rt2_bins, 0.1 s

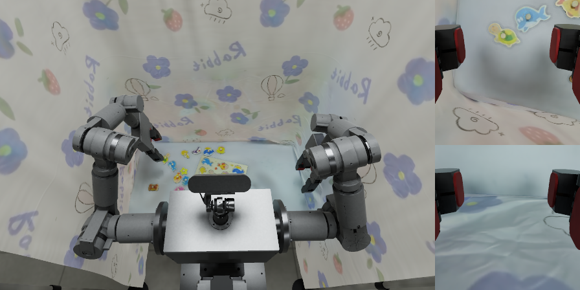R 313 -425 156, 2 1 -100, 100 3 2, 106. L 502 342 180, 19 -11 -98, -98 -13 -17, 106. Camera -193 -5 1245, 55 1 -83, -1 -100 -2

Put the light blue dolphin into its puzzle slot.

0 128 128 128 128 128 128 0 129 119 106 124 132 132 0
